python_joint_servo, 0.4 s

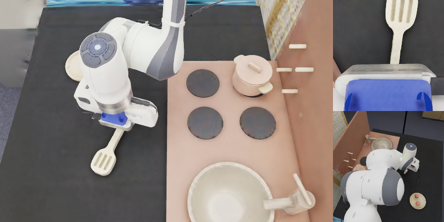R joints 28 39 -31 -112 32 143 37, 613 -34 79, 2 -1 -100, -28 -96 0, 39. Camera 944 103 758, -46 -2 -89, -1 100 -2
arm.servo_j([0.488, 0.688, -0.548, -1.950, 0.563, 2.500, 0.643])
arm.gripper.move(0.039)

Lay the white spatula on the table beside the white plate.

arm.servo_j([0.458, 0.724, -0.559, -1.885, 0.571, 2.436, 0.696])
arm.gripper.move(0.040)
